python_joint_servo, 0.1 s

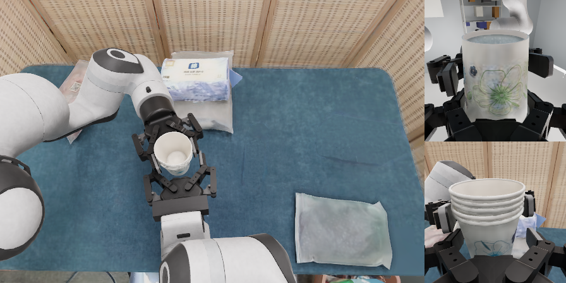R joints -8 -25 52 -152 -130 150 119, 432 53 293, 95 18 -24, 18 -98 -2, 85. L joints 16 45 -25 -89 -48 44 -95, 413 51 340, -86 -42 28, 44 -90 0, 70. Camera 245 -20 862, 37 0 -93, 5 -100 1
right.servo_j([-0.136, -0.440, 0.905, -2.657, -2.278, 2.614, 2.077])
right.gripper.move(0.085)
left.servo_j([0.282, 0.783, -0.438, -1.554, -0.843, 0.761, -1.656])
left.gripper.move(0.070)

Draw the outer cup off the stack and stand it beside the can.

right.servo_j([-0.158, -0.385, 0.919, -2.626, -2.288, 2.594, 2.052])
left.servo_j([0.282, 0.783, -0.438, -1.555, -0.843, 0.761, -1.656])
